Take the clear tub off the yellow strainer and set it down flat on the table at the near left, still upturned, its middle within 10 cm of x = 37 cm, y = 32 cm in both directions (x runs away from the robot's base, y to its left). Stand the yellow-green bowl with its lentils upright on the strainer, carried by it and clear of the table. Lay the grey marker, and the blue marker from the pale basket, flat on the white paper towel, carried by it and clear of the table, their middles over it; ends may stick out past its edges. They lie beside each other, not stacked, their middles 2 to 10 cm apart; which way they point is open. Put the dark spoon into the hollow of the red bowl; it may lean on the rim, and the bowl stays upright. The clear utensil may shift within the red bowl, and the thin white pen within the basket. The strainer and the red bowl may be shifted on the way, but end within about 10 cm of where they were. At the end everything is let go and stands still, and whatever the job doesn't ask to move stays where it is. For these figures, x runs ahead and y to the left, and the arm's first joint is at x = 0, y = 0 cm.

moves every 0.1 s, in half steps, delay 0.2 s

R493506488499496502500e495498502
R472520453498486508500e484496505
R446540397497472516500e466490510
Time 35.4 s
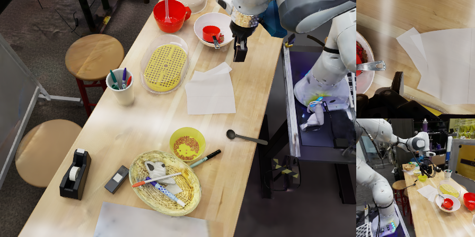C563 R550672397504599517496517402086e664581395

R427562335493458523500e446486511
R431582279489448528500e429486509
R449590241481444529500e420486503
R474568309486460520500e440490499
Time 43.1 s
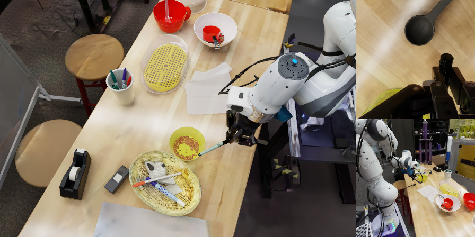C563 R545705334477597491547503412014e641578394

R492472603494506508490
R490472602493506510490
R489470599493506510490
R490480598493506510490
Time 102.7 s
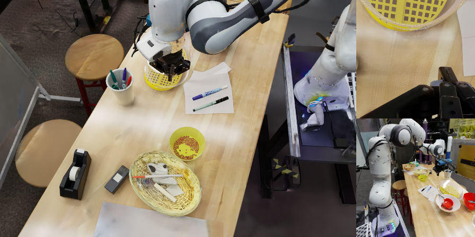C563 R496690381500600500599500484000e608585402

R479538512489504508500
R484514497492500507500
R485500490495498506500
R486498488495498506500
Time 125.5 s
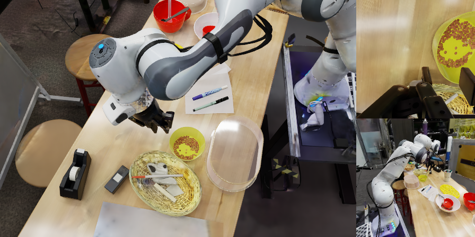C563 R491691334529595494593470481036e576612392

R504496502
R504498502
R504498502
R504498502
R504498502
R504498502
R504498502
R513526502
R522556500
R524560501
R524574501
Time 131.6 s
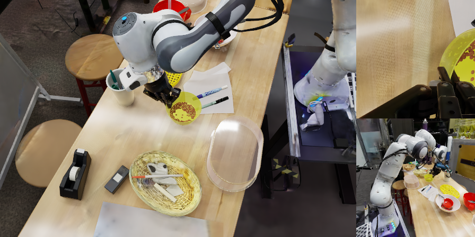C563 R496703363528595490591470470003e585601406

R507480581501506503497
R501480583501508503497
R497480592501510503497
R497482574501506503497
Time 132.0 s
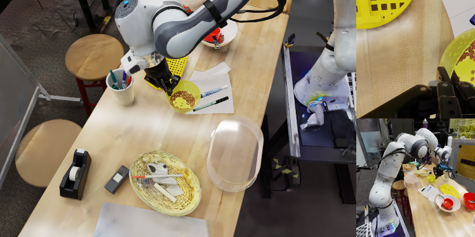C563 R496702375528595489588470464003e588599409

R493482577501506503497
R489482577501506503497
R482480587501508503497
R482478569
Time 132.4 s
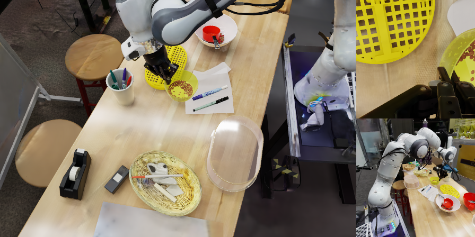C563 R495702387527595487586470459003e589599412

R478476572499506502497
R473478574499506502497
R470480583498508499497
R474482565
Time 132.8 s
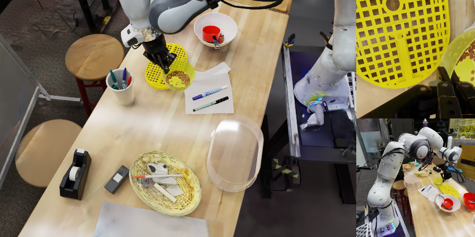C563 R492702399525596487584472454003e589599415

R474488570497504496497
R471490573497504496497
R468492582497506496497
R473490569
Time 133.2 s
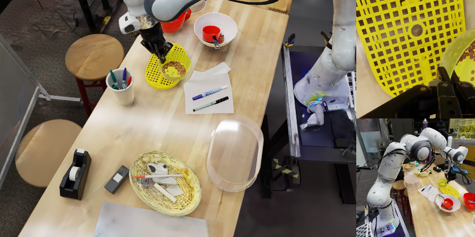C563 R489701410524596486582472450003e588601418

R474506558
R473516545499500497497
R475524537
R479524534
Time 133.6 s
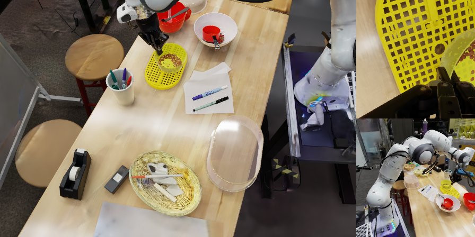C563 R485703419523596484580472447003e585605421

R479520534
R480514532504496497497
R483508530
R487506522505496498497
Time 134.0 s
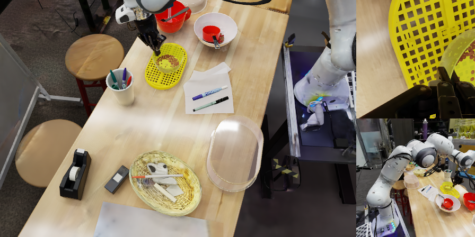C563 R483708422523595482579470446003e582609423

R491506518505494498497
R494504517505494498497
R495504515505494498497
R493504514504494500497
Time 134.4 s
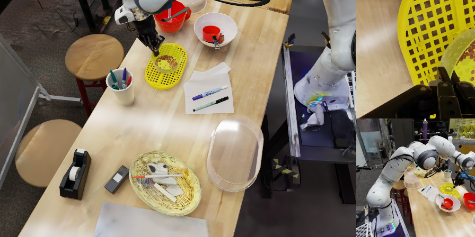C563 R482710424524595481578470445003e581611424

R492502516504494500497
R492498516506494501497
R492498516506494501497
R492498516506494501497
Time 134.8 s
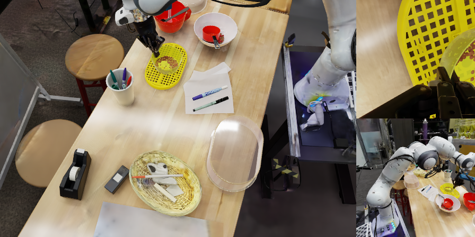C563 R482711424524595481578469445003e580612425

R492498516506494501497
R492498516506494501497
R491498513504494500497
R494498508
R496498503
hold
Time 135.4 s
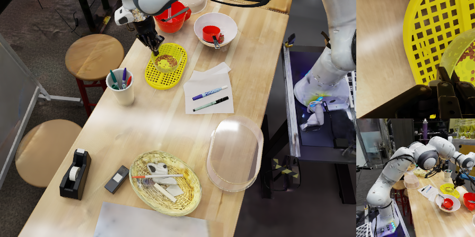C563 R481711425524596483579471446003e580612424

R504500502
R504500500
R504500500
R504500500
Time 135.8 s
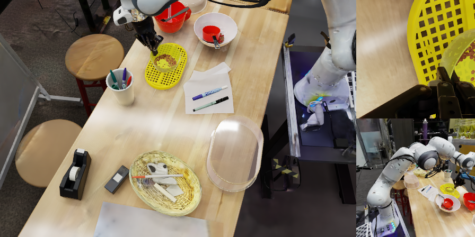C563 R481711426524596484580471447003e579613424

R504498500
R504498500
hold
hold
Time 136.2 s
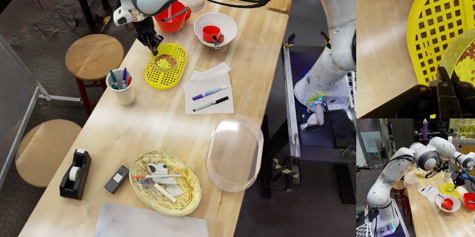C563 R481711426524596484580471447003e579613424

hold
R501498498500500500527
R501496498500502500527
R501496498500502500525
R501496498500502500516
R501496498500502500507
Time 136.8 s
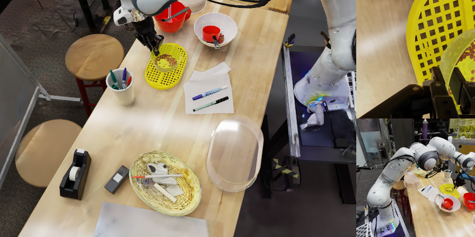C563 R481711426525596484580470447019e579613424

R501496498
R501496498
R501496498
R501496498
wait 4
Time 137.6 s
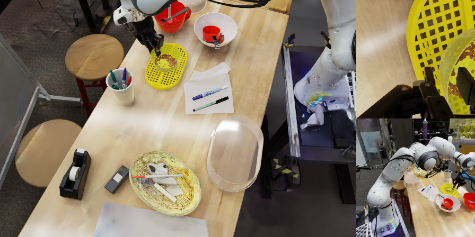C563 R481711426525596484579471447030e579613424

R494466504
R487430509
R481398511
R478380509
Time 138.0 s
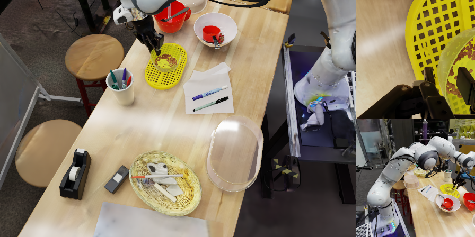C563 R481709426525595484579470446030e579613424

R481378502
R484382497
R487422494
R488460492
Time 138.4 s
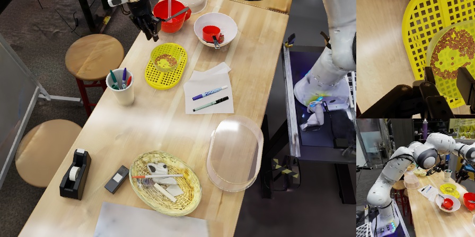C563 R480691429525596485579471446030e580611423

R490494493
R490510493
R492512494
R491512496
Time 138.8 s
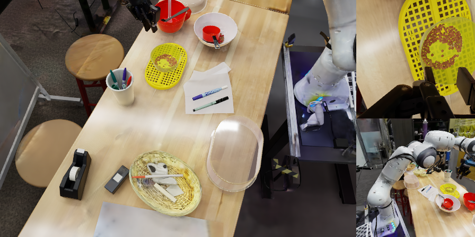C563 R479682429525596485579471446030e580611422

R491508496
R492504498
R494500499
R497496501
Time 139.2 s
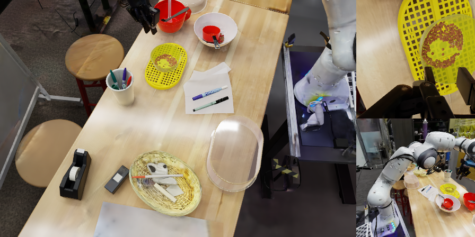C563 R479684428525595484579470446030e579612422

hold
hold
hold
hold
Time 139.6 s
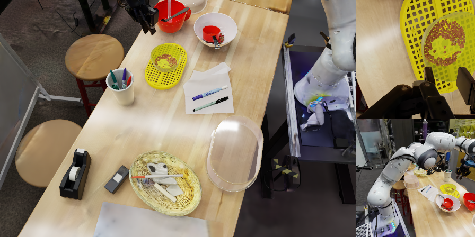C563 R478684428524596483579471446030e579612422

hold
R502502501500498500540
R502502501500498500540
R502502501500498500540
R502502501500498500540
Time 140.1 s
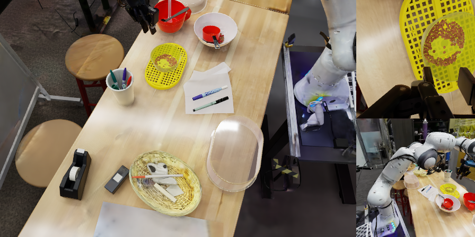C563 R478684428524596483579470446037e579612422

R502502501500498500535
R502502501500498500526
R502502501500498500517
R502502501500500500508
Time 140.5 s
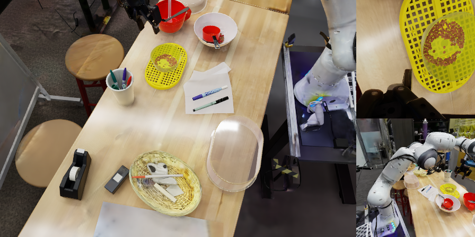C563 R478684428524596483579470446074e579613422

hold
hold
hold
hold
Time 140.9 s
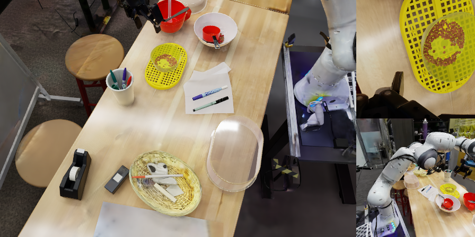C563 R478684428524596483579470447086e579613422

hold
hold
hold
hold
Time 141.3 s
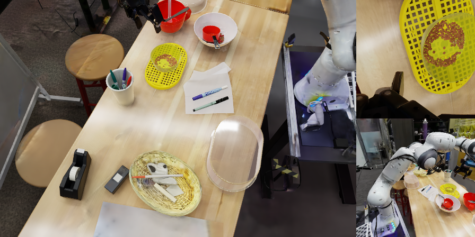C563 R478684428525595483579470447086e579613422

hold
hold
hold
hold
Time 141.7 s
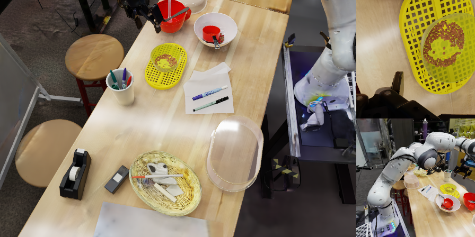C563 R478684428525595483579470447086e579613422

hold
hold
hold
hold
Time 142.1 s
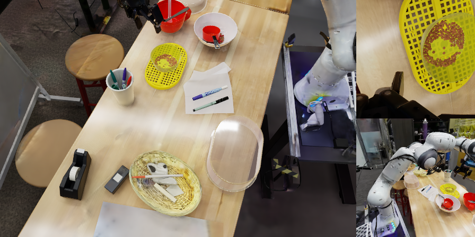C563 R478684428525595483579470447086e579613422

done
